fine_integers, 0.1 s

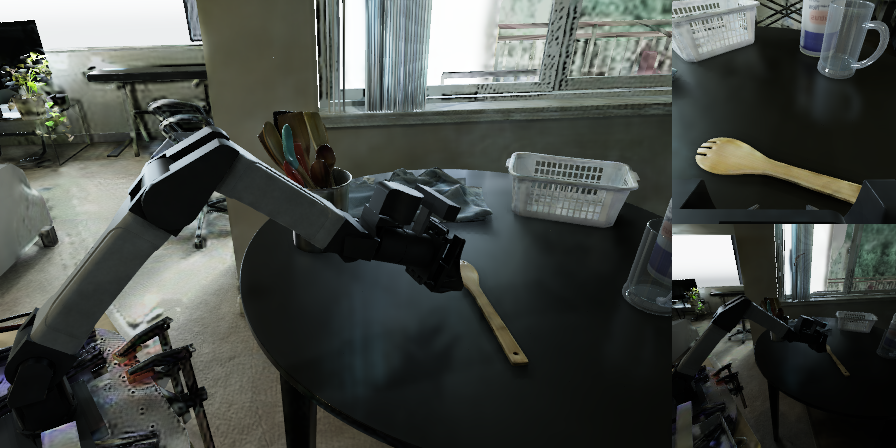R 606 -201 60, 87 -28 -40, -31 -95 0, 41. Camera 25 -575 518, 58 68 -46, 76 -65 -2
60645,-20079,6028,24653,-3911,16063,4077

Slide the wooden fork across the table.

60457,-20293,5385,24776,-4011,15870,4078
